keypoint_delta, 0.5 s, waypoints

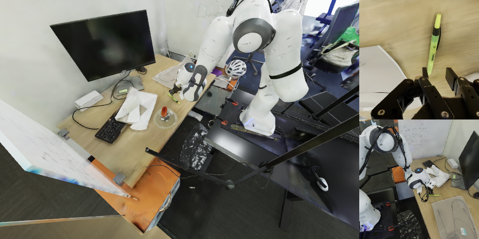R -43 731 763, -31 89 33, -76 -2 -65, 37. Camera 801, 0 82 57, 100 0 0

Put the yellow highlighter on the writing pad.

R487554510501497503507499510
